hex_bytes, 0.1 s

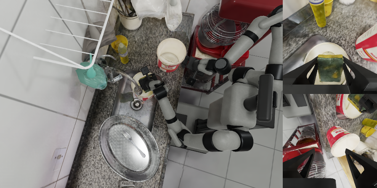R 263 968 406, -23 92 31, -89 -32 31, 89. L 11 1097 384, -30 74 61, 89 -1 45, 64. Camera 1197, -1 97 25, 100 1 0

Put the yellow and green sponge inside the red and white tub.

80080080080080080000177C7EA89A8207B77D954B
